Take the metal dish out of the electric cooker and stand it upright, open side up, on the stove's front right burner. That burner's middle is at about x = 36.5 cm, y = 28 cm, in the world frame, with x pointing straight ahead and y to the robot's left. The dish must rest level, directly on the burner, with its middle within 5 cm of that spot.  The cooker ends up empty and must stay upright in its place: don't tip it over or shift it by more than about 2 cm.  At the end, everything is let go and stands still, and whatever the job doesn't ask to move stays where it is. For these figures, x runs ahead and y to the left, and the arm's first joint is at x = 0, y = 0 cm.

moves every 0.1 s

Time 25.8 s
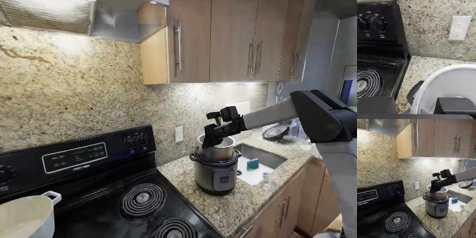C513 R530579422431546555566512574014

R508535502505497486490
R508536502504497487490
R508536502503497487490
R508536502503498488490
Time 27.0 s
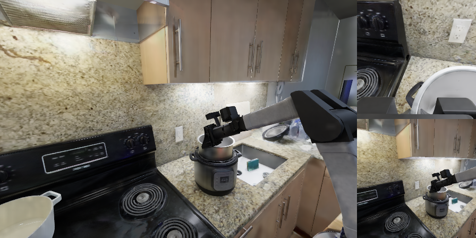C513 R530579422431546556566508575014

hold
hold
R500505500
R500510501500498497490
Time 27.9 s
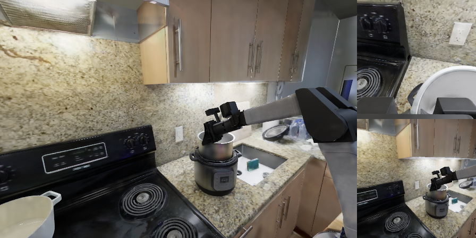C513 R530574421431548554564506577014

R512502508509498484490
R515505512510501486490
R518502514510502486490
R521499515509503489490
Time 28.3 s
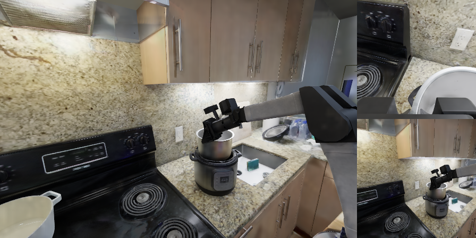C513 R530571421431548554561500579014

R523499516508504490490
R530506520505506490490
R537513525503509490490
R548521531498512492490
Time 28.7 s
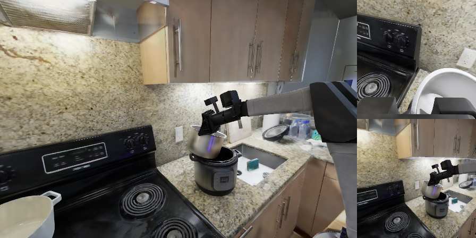C513 R524559417422539548552499585013

R555525535494514494490
R555529537494516493490
R552534538496517491490
R552537540493516493490
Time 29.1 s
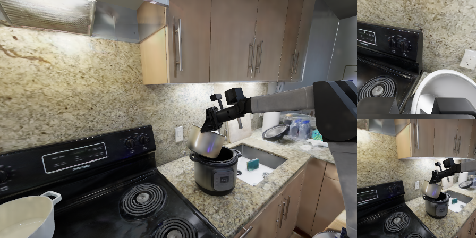C513 R527556417418536545550506586012

R550539540493516492490
R546540540495516491490
R545547540496517488490
R544553540496518486490
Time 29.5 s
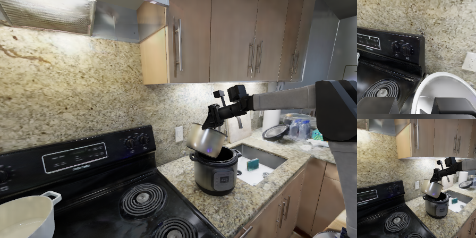C513 R528552417416533543548510587012

R544553541496518486490
R544553541496518486490
R541552538496517486490
R539548536491515492490
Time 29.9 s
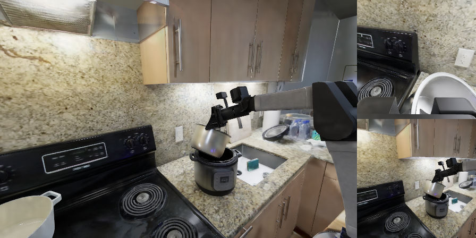C513 R535555422419535547553509585012

R531540531486511498490
R522530525482507504490
R512522516484505505490
R504510511488503507490
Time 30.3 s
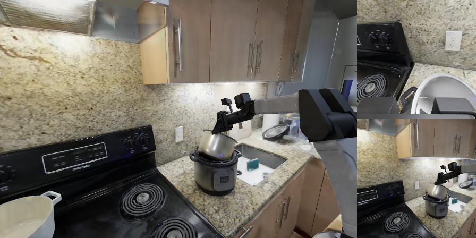C513 R543564429421540546557521579012

R500502506489501507490
R501503507488501508490
R499505506490501506490
R499509506491502505490
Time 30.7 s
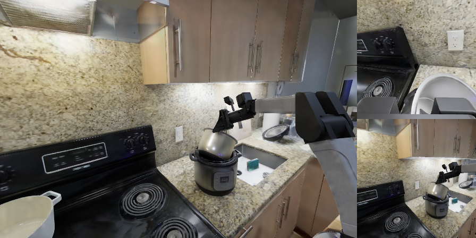C513 R545562431417537542554532578012

R499513506490502504490
R499514506491502503490
R499515505492503501490
R499516504493503500490
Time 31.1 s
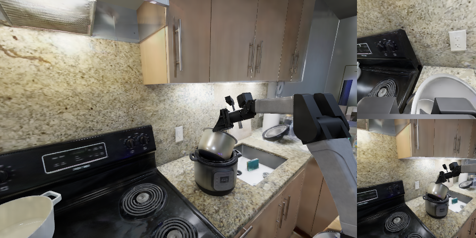C513 R545561432415535539551536578012

R499516504494504499490
R499516504494504499490
R499516504494504499490
R499516504494504499490
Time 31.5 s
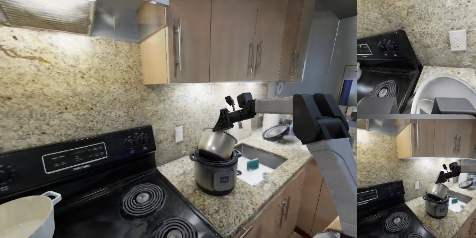C513 R545561432415535539551537577012

R499516504495503498490
R500516503496503498490
R500516503496503498490
R500516502497502498490
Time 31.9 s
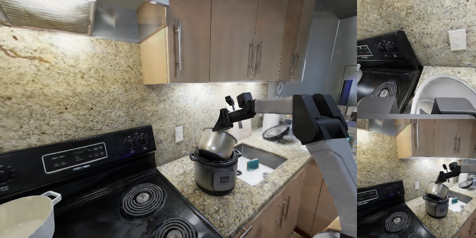C513 R544561432415535539551539576012

R500516502497502497490
R500515502497502497490
R500515502497502498490
R500514502497502498490
R500515502497502498490
R500515501497501498490
R500515501497501498490
R500515501498501498490
R500515501498501498490
R500515501497501498490
R500517500499498499514
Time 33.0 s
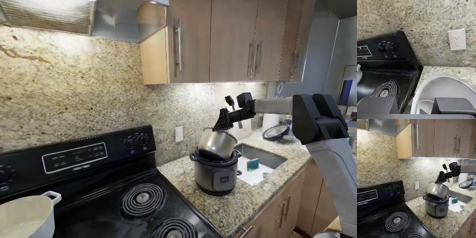C513 R544561432415535540552540576012

R501518499500494500511
R502520498501491501510
R505513496503490502495
R500500500500500500500
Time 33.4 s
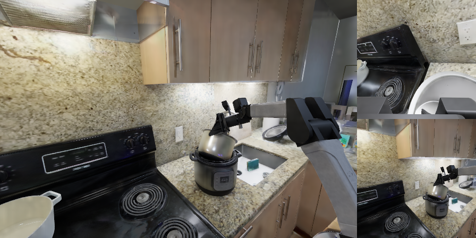C513 R540567431412534532545545577022

R500500500500500500500
R504497502
R505497502
R505497502
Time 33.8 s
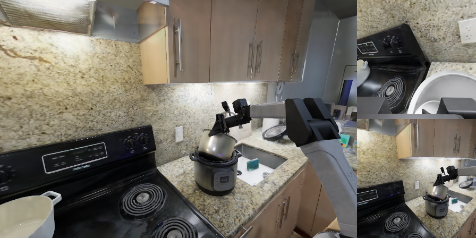C513 R540567430412534532545546577023

R505497502502501499477
R505497502502501499477
R507498503501503499482
R510499504501503498484
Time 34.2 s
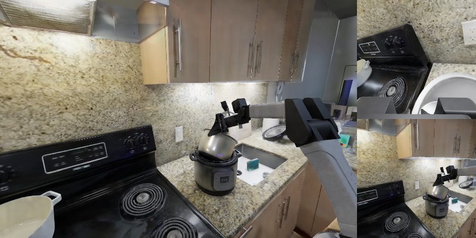C513 R538567430411533530543545578016

R508499503500503498484
R507499503501502498484
R507499503
R506499503
R506499503
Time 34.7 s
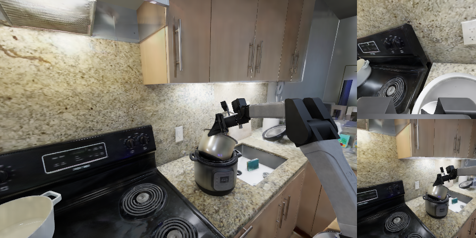C513 R538567430411534531544545578016

R506499502
R506499502
R505498502
R505499502
R505499502
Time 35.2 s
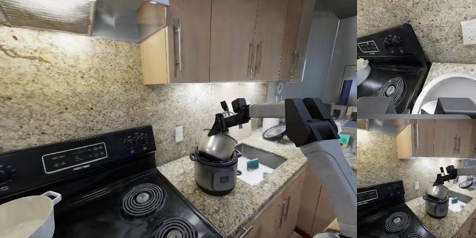C513 R538567430411534531544545578016

R505499502
R504499502
R504499502
R504499502
R504499502
R504499502
R504499502
R504499502
R503499502
R503499502
R503499502
R504493502505502495490
R504487501510502490490
R503482500515502486490
R500477499519501483490
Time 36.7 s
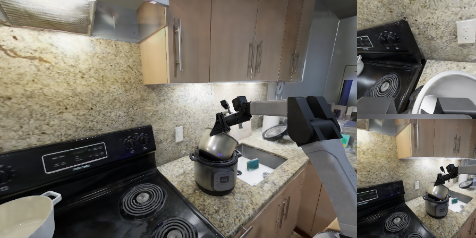C513 R541567430415541534550537579015

R494474494522500482490
R490471490524499481490
R490466485527498480490
R489462480528497481490
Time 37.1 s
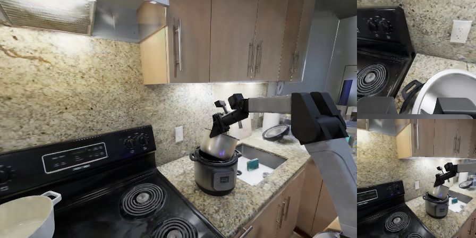C513 R541568428425552542556515582014

R486460475528496481490
R482459471528496481490
R478458466528494482490
R477459463528494482490
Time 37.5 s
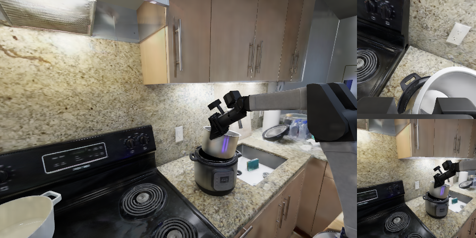C513 R540566420438559551556488582014

R472461460524492488490
R464463456520489494490
R456459461518485501490
R449455457516481505490
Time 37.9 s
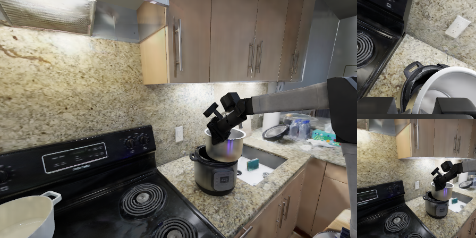C513 R540569410448564556555475580014

R455452467515482507490
R454453462514481507490
R453455459513481507490
R448459450513479508490
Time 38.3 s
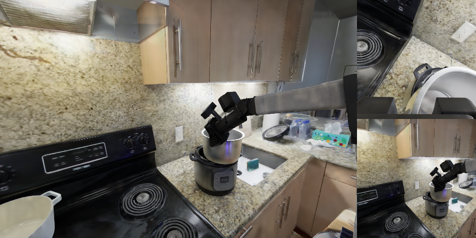C513 R536568402446564555550472582014

R452459459512480509490
R452460457512479509490
R452461455511479509490
R449464447511477509490
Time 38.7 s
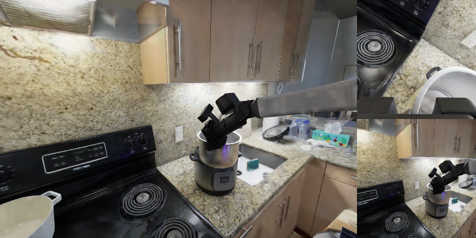C513 R531568393442564551544472585014

R452462456511479510490
R453464455510479511490
R454465453510479511490
R452468445509477511490
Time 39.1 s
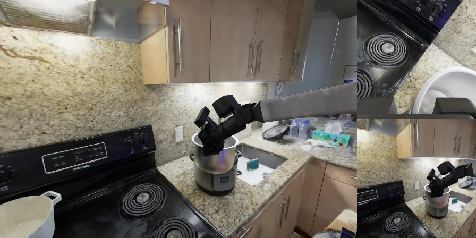C513 R525569383438563547537471588014

R455466453509479511490
R456467453508479511490
R456469451508479511490
R453473444508477511490
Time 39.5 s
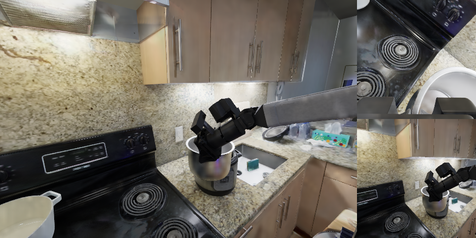C513 R520571376435563542530471591014

R451475440508476512490
R452477440507476512490
R455479441506477512490
R456481442506478512490
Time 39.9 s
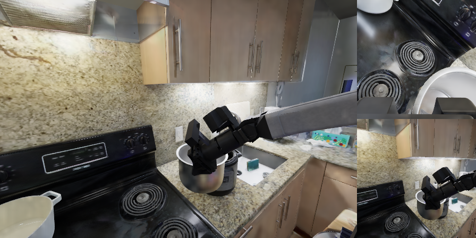C513 R512575362429563533518471594014

R458481443506479512490
R459484443506480511490
R460486443505481512490
R463483449505482512490
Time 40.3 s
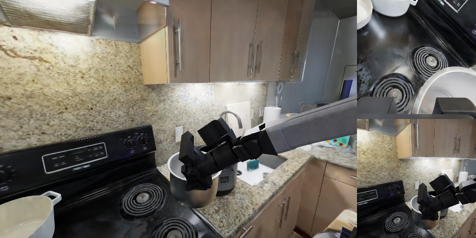C513 R506580352426562528511470595014

R465488450504483511490
R465493450504484510490
R468491455504485510490
R469497455502485508490
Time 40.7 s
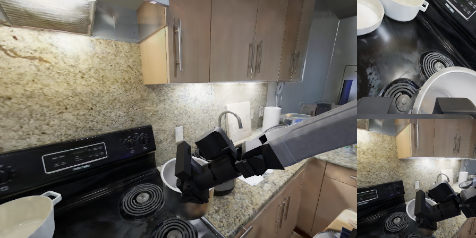C513 R501584343423559525507468595014

R470502458502486508490
R472501461502486507490
R474502460501486506490
R475499463501487507490
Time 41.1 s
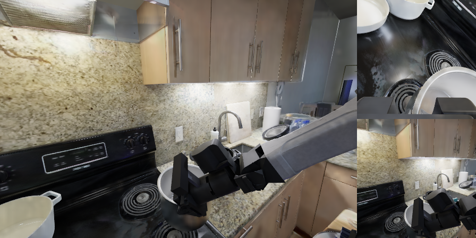C513 R499590339423559524506469595014

R473495464502487508490
R475494465502487508490
R476492466502487507490
R477492467502487507490
